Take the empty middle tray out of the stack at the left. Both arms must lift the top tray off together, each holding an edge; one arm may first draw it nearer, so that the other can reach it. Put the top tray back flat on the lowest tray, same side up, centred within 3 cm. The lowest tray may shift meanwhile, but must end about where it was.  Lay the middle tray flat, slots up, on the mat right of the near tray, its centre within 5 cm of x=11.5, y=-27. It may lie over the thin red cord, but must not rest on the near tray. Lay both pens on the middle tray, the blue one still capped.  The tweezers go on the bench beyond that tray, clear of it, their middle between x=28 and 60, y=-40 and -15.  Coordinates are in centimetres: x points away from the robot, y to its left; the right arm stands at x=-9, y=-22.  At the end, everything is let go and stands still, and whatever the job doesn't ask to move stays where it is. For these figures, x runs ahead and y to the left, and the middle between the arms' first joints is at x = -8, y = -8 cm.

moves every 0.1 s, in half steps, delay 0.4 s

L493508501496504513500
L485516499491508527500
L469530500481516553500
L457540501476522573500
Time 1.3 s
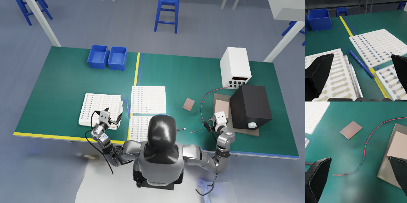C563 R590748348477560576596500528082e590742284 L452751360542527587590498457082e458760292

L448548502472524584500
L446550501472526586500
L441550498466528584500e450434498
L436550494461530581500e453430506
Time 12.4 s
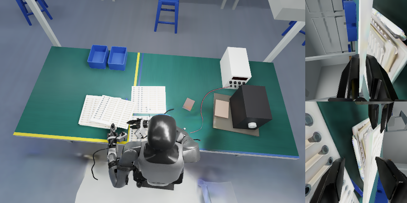C563 R470781349408539507463410524043e548752324 L446778350488516598496599483008e465753267

R496494498 L504500500
L502498501
hold
hold
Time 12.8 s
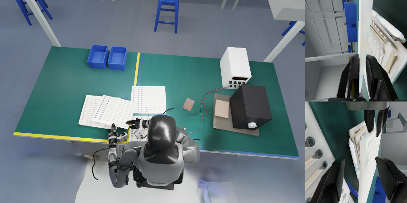C563 R468780349408538506464409522043e548752324 L447778351489516598496599484008e465753267

hold
hold
R500502500500500500460
R500502500500500500460
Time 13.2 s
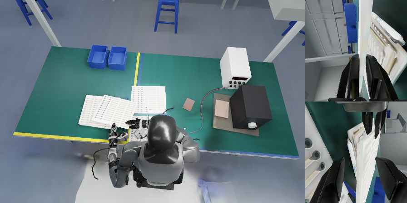C563 R468779348408538506464409522043e547752324 L447778351490516598497599483008e465753267

R500502500500500500473
R500500500499500502485
R500500500499500502485
R500500500500500500486
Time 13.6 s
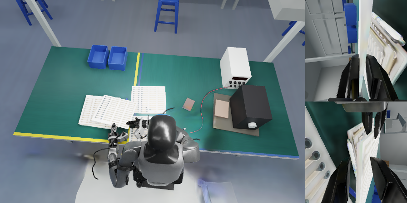C563 R468779348408538506464409522022e547752324 L447778351490516598497599484008e465753267

hold
hold
R500494500501500507490 L500494500
R500486500503502512490 L500486500
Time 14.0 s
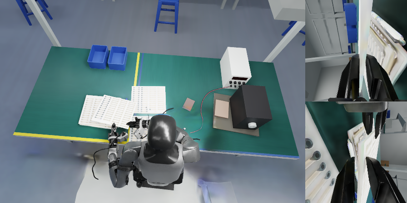C563 R468779348407537506465409522016e547752324 L447778351490516598497599484008e465753267

R500476500507504523490 L500474500
R500468500510506529490 L500466500505500498494
R500464500516506532490 L503464504510502498494
R502466501519508529488 L505466504515506496494
R508472502522510524489 L509470509516510494494
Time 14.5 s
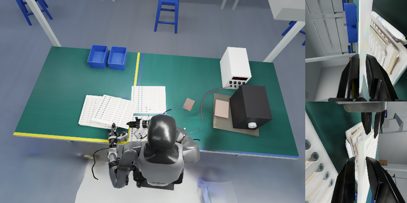C563 R468778348406533507469408522015e548752323 L447777351489516598496598483008e465753266

R512474503521512521490 L516474512516512494494
R527480509515518514491 L533480523512518494494
R538486514511524510492 L546484533508524497494
R549490519508528506492 L558488541506530496494
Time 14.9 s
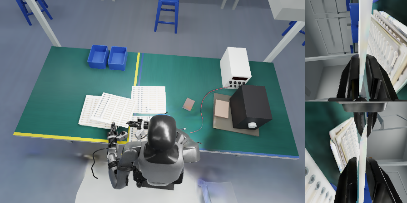C563 R468773348402515513488402516011e550754321 L447771351491512599497599488008e465752265

R551490523507530503493 L561490543506530496494
R553490524507530503493 L564492542504530497494
R553492524505530503493 L565492540504530497494
R540492517505522503493 L551494532504524497494
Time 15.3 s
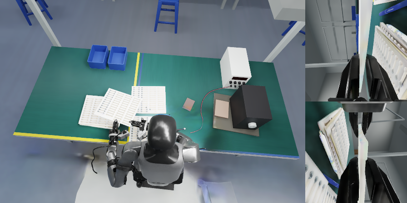C563 R473770350403504526498400509009e555757316 L453769355502507600497600493008e463753268

R531494510504516502493 L540494524504520497494
R515496505502508501493 L523496513503512499494
R508498502 L513496506501506498494
L505498503
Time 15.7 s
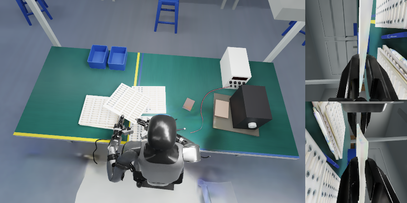C563 R482769354410501543501400506008e560759310 L463768362519506598497600495008e459755274

L505498503
L505496503
L506496501
L504496502
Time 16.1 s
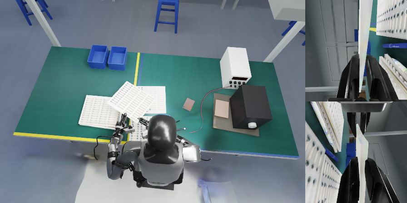C563 R485769355412501547502400506008e561760308 L466768364524505597497600495008e458756277

L504496502
L502496501
hold
hold
R498500499500500500533
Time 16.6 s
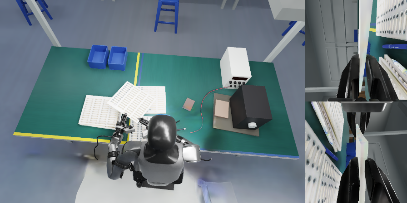C563 R485769355412501548502400505008e561760308 L467768364525505597497600495008e458756277

R498500499500500500533
R500502500500500500524
R500502500500500500505 L493500501
L495500502
L496500500
hold
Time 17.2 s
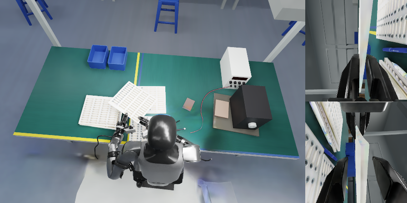C563 R485768355412500548503400505037e561760308 L468768364527505596498600495008e458756277

R506502496
R512500493
R540498482498500499500
R562494472497500496500
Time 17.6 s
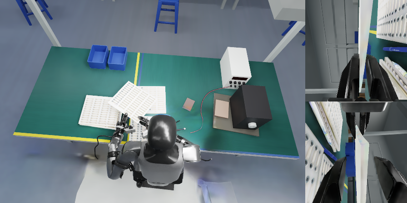C563 R485768355412500548503400505039e562760307 L468767364527505596498600496008e458756277

R591484491485502490500
R605468513473504487500
R620460536461508479500 L500502491499510502494
R626456548452510475500 L502504483498520504494
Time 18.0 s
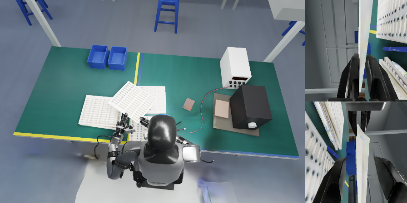C563 R490769353413502548501400506039e566759305 L468767364527505596498600496008e458756277

R626456552448510475500 L501508465496536505494
R626456552446510474500 L502510454494548504494
R609480522437516474500 L501510447492554503494
R596502495427522471500 L499510446492554503494
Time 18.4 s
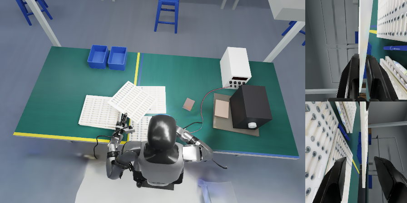C563 R511767356416523550488404524039e580751303 L467767364529505596497600496008e456754277

R577524464418526471500 L499514446493554505494
R566534450413528469500 L500520449492554507494
R563542439411530468500 L504522451491552509494
R565546436410530465500 L502526450488552510494
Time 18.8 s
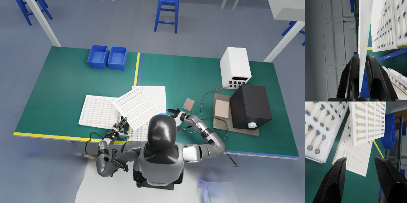C563 R532764362428556541473423558039e591738306 L468768356556509583491599495008e447747280

R557554447427526471500 L500530458490542511494
R547560463444522477500 L498534468490530511494
R529552481470514488500 L496532480492514507494
R521538499488508492500 L494526490495506506494
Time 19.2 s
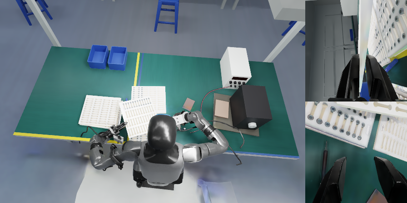C563 R542771353446583513473468591039e592733309 L469770348580513559485599498008e441741288

R514518507500504496500 L492518498
R512508508 L494512499
R510500507 L496506500
R511498510 L496504500
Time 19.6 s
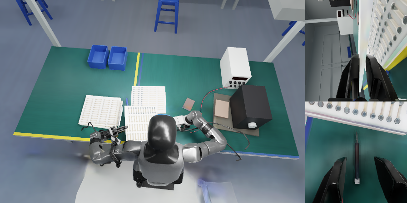C563 R547780346455589491481501598039e591733311 L470774343588518543481598497008e440739294

R509498509 L495504502
R509498509 L495504502
R507496508 L495504502
R505496507
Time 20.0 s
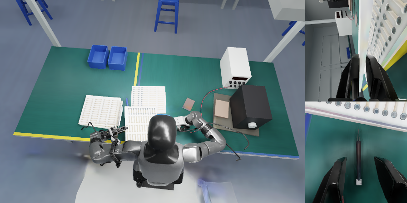C563 R548782346456589489481502598039e591734311 L470775343588520542480598497008e440740294

R505496504
R503498504
hold
hold
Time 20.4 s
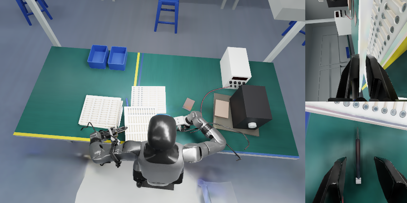C563 R549782346456589490481502598039e591734311 L469775343588520543479598496008e440740294

hold
R500506500 L502502501499500502540
R501514498 L502504501496498503540
R500530496500502500500 L504512502492498507540
R500542491 L505512504489498508540
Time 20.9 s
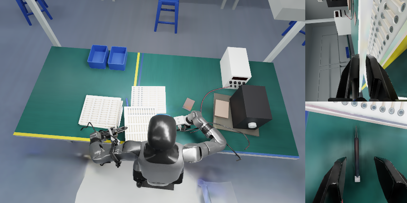C563 R549782347457590491482501598039e591734311 L469775343588520543479598496008e440740294

R500544491 L506516505488498510530
R502538492 L506516505488498510515
R499528493 L499512502491498509500
R499520493 L493510497491498509500
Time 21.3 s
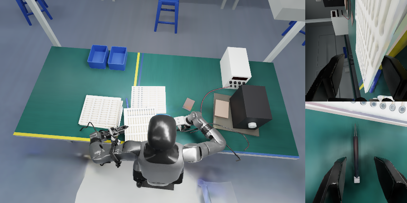C563 R549785347456590492483500598039e590735311 L469777343587525543476597493058e440740294

R498512495 L475498488493498505500
R498508495 L460484483
R496506494 L449462486501492503500
R496504494 L449448491502484505500
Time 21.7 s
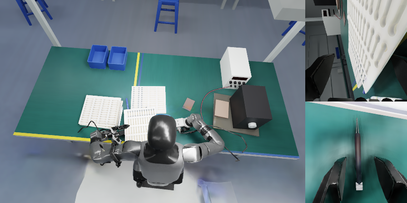C563 R550790346457590493483500599039e589738310 L470780343585533542470594487079e440739295

R496504494 L447446521511456505500e492454452
R496504494 L449452551519432507500e506478432
R498504495 L442460574526412510500
R498502495 L438464581527402513500
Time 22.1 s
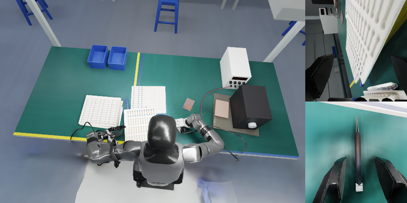C563 R550791346457590493483500599039e589738310 L463777340583537543468593482080e438735292

L432468580526398515500
L431472573523398516500
L432480558508406515500
L434486544495416511500
